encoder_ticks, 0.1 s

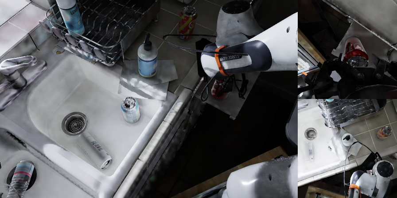R joints -13 -10 -4 -151 -17 139 111, 383 -143 -18, -8 -16 -98, 91 -42 0, 87. Camera 17 319 754, 46 -19 -87, -39 -92 0
1902,1939,2005,325,1857,3630,3314,87

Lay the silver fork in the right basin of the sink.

1903,1937,2002,328,1860,3624,3309,87
